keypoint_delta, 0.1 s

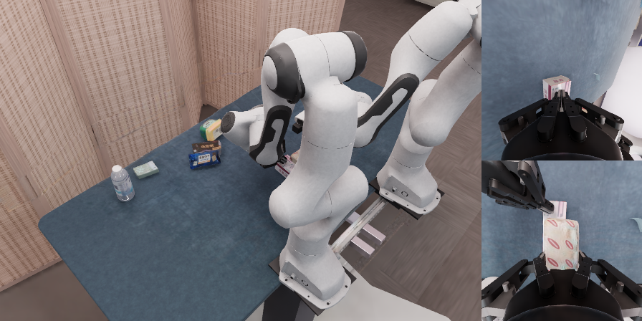R 258 981 907, -2 100 3, 73 -1 68, 62. L 160 1018 959, 59 76 26, 56 -62 55, 1. Camera 1078, 1 73 68, 100 -1 0

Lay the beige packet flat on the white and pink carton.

R472522486506499499502500490 L502510504501499496507493501
